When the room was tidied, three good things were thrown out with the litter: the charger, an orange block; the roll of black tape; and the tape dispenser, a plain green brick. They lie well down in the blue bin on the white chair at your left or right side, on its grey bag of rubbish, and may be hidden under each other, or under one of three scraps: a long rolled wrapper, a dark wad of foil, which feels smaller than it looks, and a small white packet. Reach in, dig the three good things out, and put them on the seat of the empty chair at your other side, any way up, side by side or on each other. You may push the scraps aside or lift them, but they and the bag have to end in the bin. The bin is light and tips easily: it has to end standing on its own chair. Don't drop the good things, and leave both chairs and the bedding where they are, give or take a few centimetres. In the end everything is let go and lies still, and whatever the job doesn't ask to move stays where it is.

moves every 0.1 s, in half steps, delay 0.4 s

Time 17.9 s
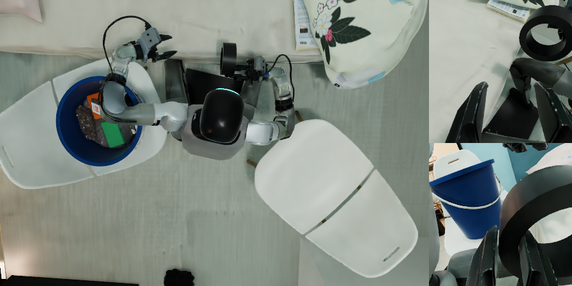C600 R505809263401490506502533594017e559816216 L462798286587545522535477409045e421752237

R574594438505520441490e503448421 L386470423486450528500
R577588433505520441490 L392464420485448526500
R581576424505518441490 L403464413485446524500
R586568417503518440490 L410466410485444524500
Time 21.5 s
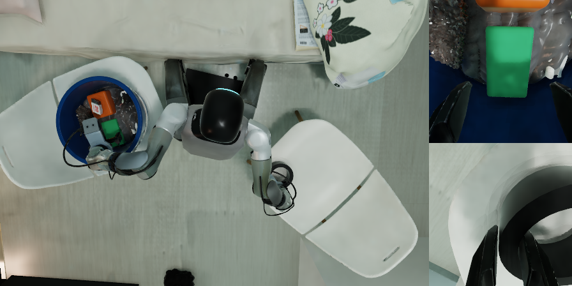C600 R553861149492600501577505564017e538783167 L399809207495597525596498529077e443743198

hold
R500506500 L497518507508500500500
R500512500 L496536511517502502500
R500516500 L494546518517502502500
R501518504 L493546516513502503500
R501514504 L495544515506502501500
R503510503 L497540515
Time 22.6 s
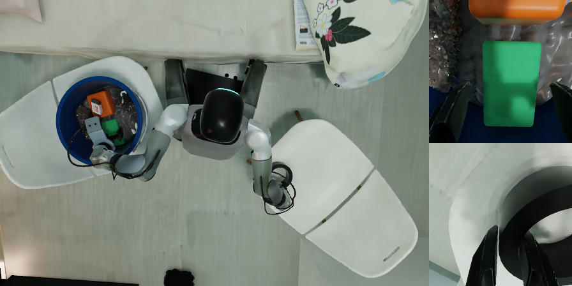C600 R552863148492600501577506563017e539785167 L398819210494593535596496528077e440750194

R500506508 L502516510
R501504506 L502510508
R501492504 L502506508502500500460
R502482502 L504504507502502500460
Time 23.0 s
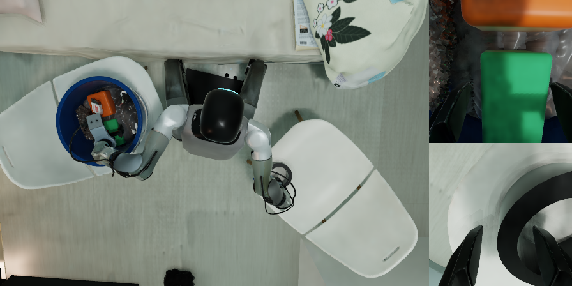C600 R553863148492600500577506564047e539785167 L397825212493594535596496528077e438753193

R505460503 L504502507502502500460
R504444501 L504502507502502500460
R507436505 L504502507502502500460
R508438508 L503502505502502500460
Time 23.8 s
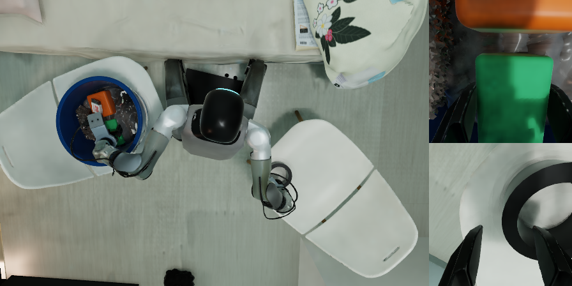C600 R552854148491600499577507564047e537777166 L397826213493594534596497529060e437754193

R504494501
R506494499
R505494497
R503494497
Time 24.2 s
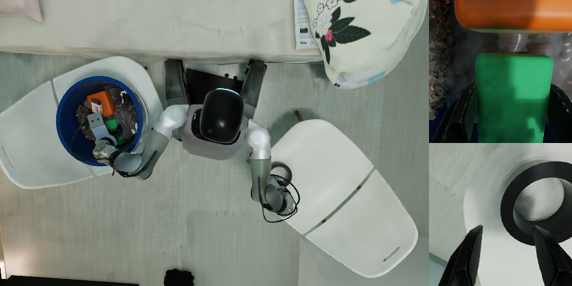C600 R553848149491600501577506564047e536772166 L397826213493594534596497529060e437754193

R503496497
hold
hold
hold
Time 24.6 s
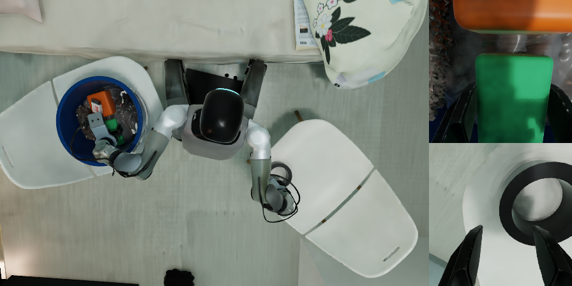C600 R553848149491600501577506564047e536772166 L397826213493594535596497528060e437754193

R497506521506498507531 L500476502
R493510543509496514531 L498454502
R487518571515492523517 L500432502500500502490
R483524588521490528500 L502424500501502504490
R478526603524490534500 L506414509503506503490
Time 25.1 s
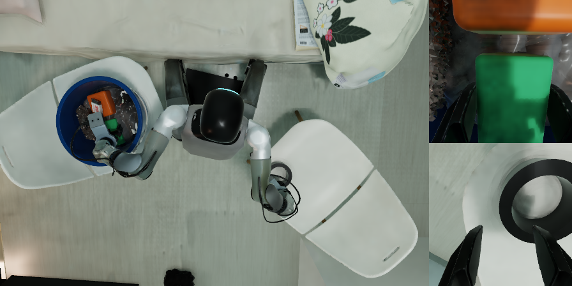C600 R553848149492600501577506564054e536772166 L398826213494594535596496528060e437754193

R474524612525490537500 L504408520506512507490
R469522618525490539500 L505398540510518508490
R466518620523492540500 L506390554512524510490
R463512619521492540500 L509390578515532511490
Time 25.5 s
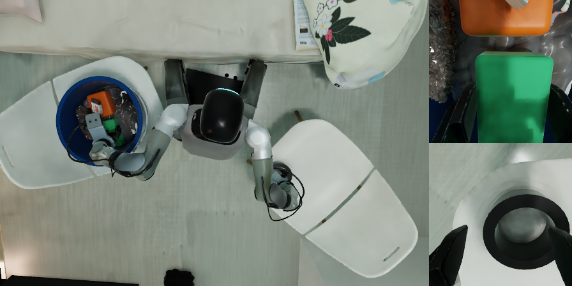C600 R552850160478597508572510568077e539773167 L399816214495593535597496525060e441747195

R461508619521494540500 L512394592517536513490
R459502620519494539500 L522404606519540512490
R459498618517494539500 L527410611519542512490
R456490616517492539500 L537420617521546510490
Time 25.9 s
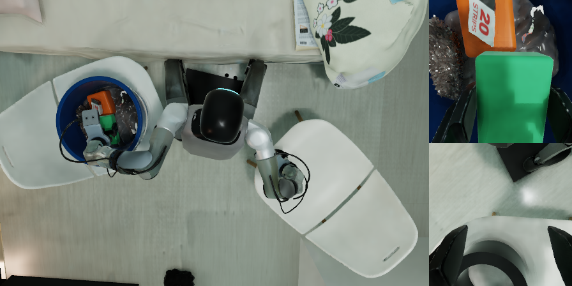C600 R548853179456588518564516575077e547777169 L401798221497591541599498512060e446740199

R455484617517492539500 L543428617523550509490
R452476613515492540500 L553446615524552505490
R452472613513492540500 L558458610525552501490
R449464610513490540500 L564474600522552497490e468508511
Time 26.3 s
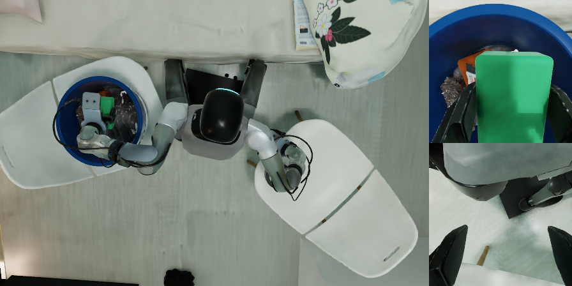C600 R543854200437574525556521580077e554784174 L406783238504587549599503487060e448735204

R448458606513490538500 L568484591521550493490e462514513
R447450602513490538500 L571506580518548488490
R447446600512488536500 L574522574514544482490
R446440596510486537500 L583538569513544477490
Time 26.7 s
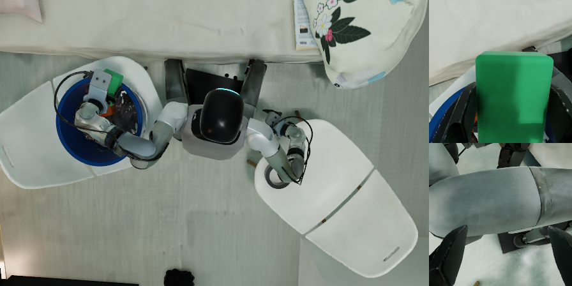C600 R536851220422556527547525585077e560792181 L416775258522580555589507455060e445733208

R445434592510486535500 L589548566510542473490
R446430590510486535500 L599552558509538467490
R446426586509484533500 L602550553509536465490e441552556
R445420584507484531500 L610542543506532464490e450556558
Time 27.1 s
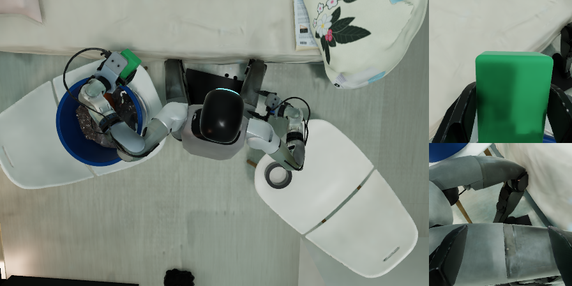C600 R529844238411537526537528588077e563800190 L430779272547573550571503429060e436737213

R446418580507482531500 L612542534502528465490
R445412576507480529500 L617534521500524463490
R449410573506480527500e497510597 L622524516501524461490
R455412563506480525500 L622508503501522461490
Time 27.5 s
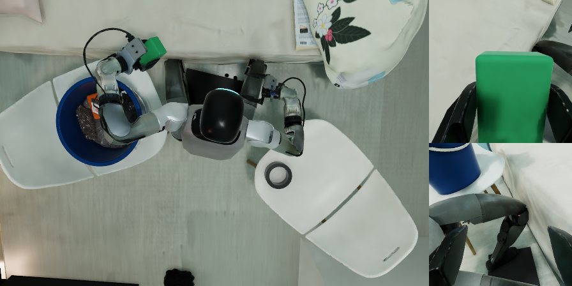C600 R520833254404518521526530592077e564807202 L450789282574558535548492413060e426744224

R457414557505480523500 L622500495499520461490
R463420547507482521500 L606490487498516464490
R470424540508482517500 L595484483499514467490
R478434530507484513500 L569480487501510475490
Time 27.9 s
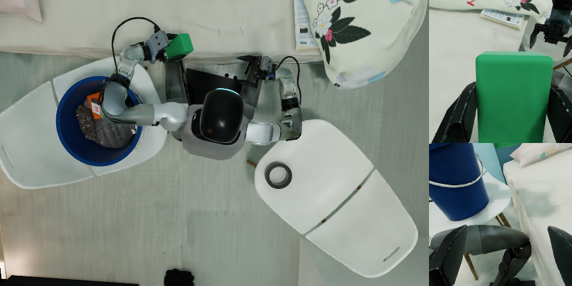C600 R512820267401501512512531594077e563811217 L472797285590539518528480406060e421754238

R481440523508486508500 L556480485500508480490
R486456511508490506500 L532484495501502487490
R491468504509492504500 L514486499503500493490
R494472501511494502500 L503488503
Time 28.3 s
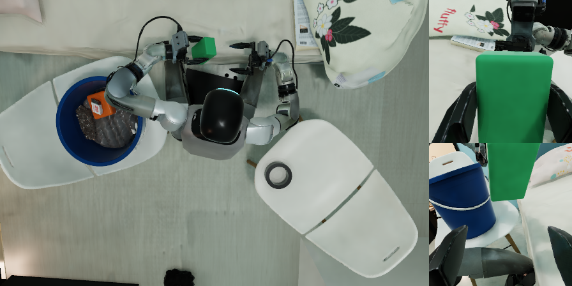C600 R507810275401489505502532595077e561812228 L489798282597522507513473405060e422762248

R494472501510494500500 L503490503
R492472502513496501500 L503490503
R492472502513496501500 L501490504
R496478501510496500500 L500490502
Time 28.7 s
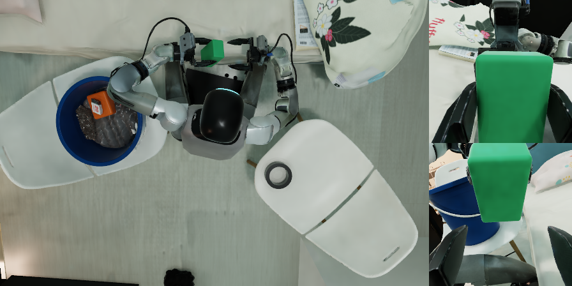C600 R506807278401485502497533594077e560811233 L496797280599514503507471405060e423765252

R498486500506498501500 L500494502
R498494500 L502496502
hold
hold
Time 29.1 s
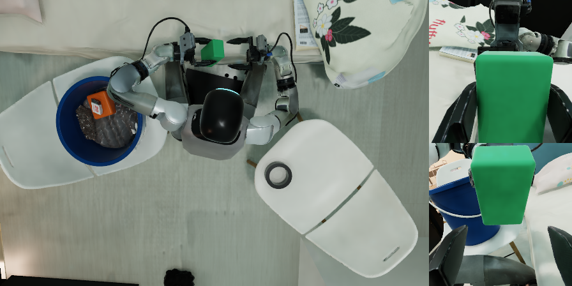C600 R505805278401485500495531595077e560811234 L497797280599514503507471404060e423765252

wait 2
R479492497502500502500
R456484494503498503500
R447486493
R450492495
R456496496
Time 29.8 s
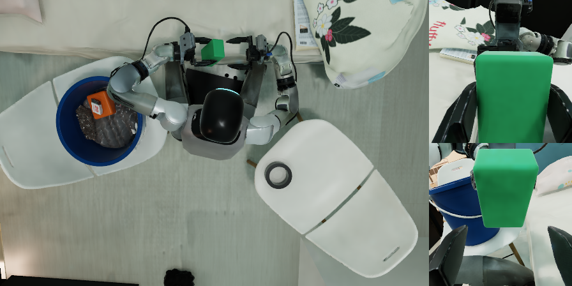C600 R505803278401485499494529596077e560810234 L497796280599513504507472404060e423765252

R458498495
R465500498
R471502498
R481504498
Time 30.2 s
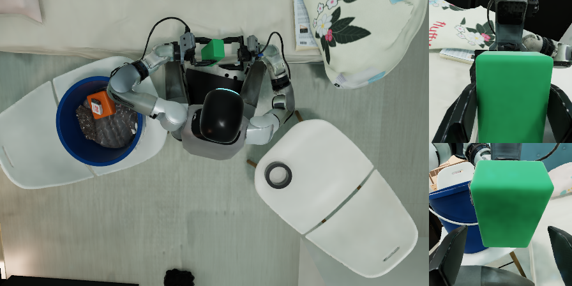C600 R496800278402483498493527596077e557812236 L497796280599513504507472404060e423765252

R487504497
R491504498500500498460
R493504497500500498460
R495504497500498498460
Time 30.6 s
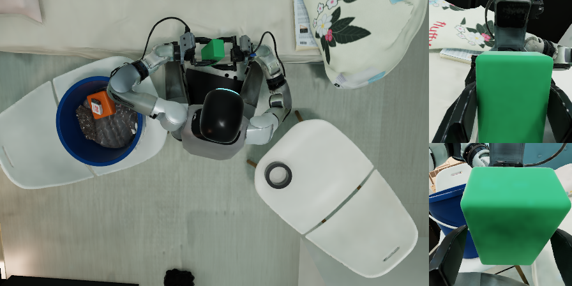C600 R491799277402483498493527596077e554813237 L497796280599513504507472404060e423765252

R495504497500498498460
R495504497500498498460
R497504497500498498460
R497504497
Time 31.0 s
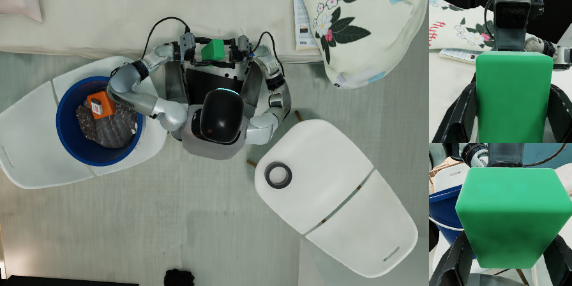C600 R490799278402483499494527596059e554813237 L497796280599513503507472404060e423765252

R497504497
R497504497
R497502497
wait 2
L500498500500500500519
L500498500502500500519
L500498500502500500515
R506490507503504505490 L497504497
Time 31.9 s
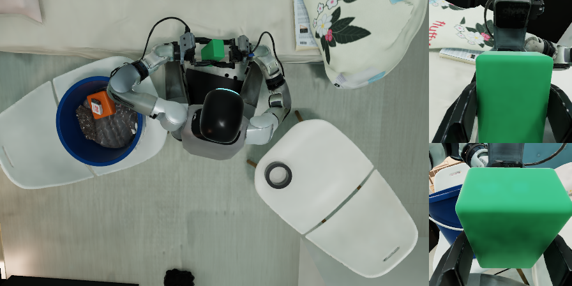C600 R490799278401483499494528596059e554813238 L497796280599513503507472404060e423765252

R506490507503504503490 L497504497
R505494503 L498504498
L500504498
R527506502 L475502497
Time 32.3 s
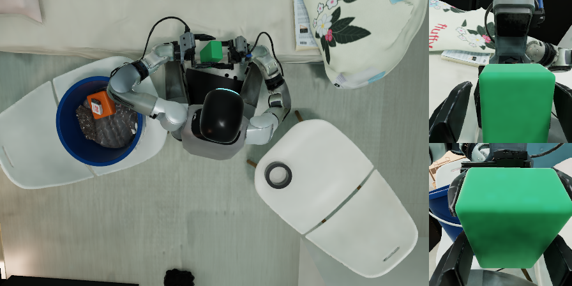C600 R489801276401486496492529595059e554813238 L497795280599512504507473404077e423765252

R551514501 L450498497
R564528492501504494490 L436504506499496506500
R560538482502506489490 L435510519498492511500
R564554467503510479490 L421520522497488521500
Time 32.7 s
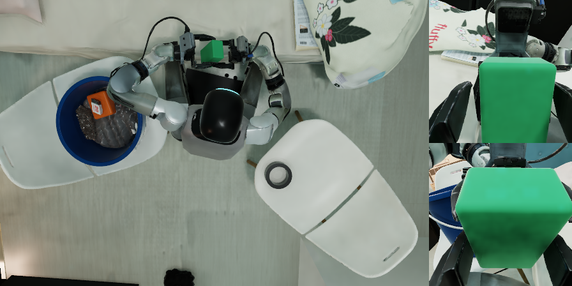C600 R490800277401484497493527596059e554813237 L496795280599513504507473404077e423764251

R568564456506512470490 L406526521493482532500
R575576442507514459490 L386522513488474540500
R577580433508514453490 L376518505483470543500
R580584427507514447490 L370506494481468541477
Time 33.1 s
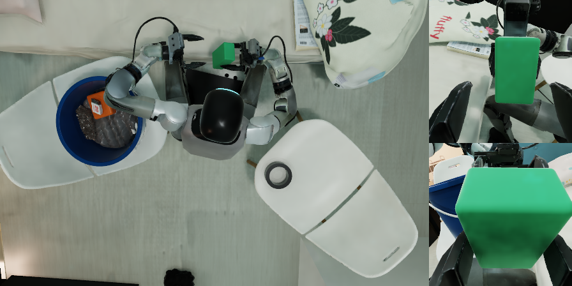C600 R500806275401489501497529596059e560811231 L486796281598518506510474404077e421760246

R580582427506512443490 L373498490478466540477e505468433
R582578428503512442490 L375488481480462537487e511470432
R582576428503510440490 L375484475478458538500
R586572425500506438490 L377482464473456537500
